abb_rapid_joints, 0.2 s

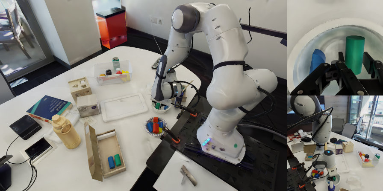R joints -31 50 9 -140 8 196 37, 399 -141 28, 13 4 -99, 94 32 13, 38. Camera 34 516 904, 42 -55 -72, -80 -61 0
MoveAbsJ [-30.5,49.9,8.7,-140.3,8.5,195.9,37.1], vmax, fine, tool0;
g_MoveTo 38.0;

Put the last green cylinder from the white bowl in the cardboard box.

MoveAbsJ [-30.5,49.9,8.7,-140.3,8.5,195.9,37.2], vmax, fine, tool0;
g_MoveTo 34.7;
